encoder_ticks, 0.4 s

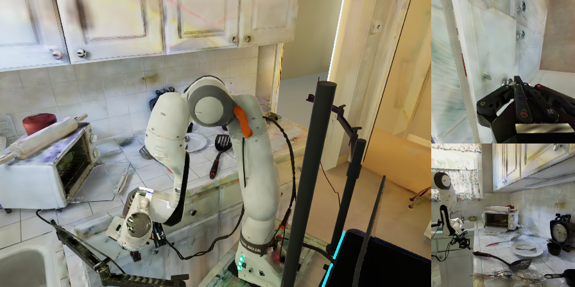R joints 27 16 13 -145 -92 146 57, 390 252 -134, 54 -21 -81, -76 30 -58, 0. Camera -324 661 721, 54 -70 -47, -79 -61 0
2356,2234,2196,400,1002,3708,2702,0

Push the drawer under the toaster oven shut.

2342,2267,2183,440,1000,3720,2659,0
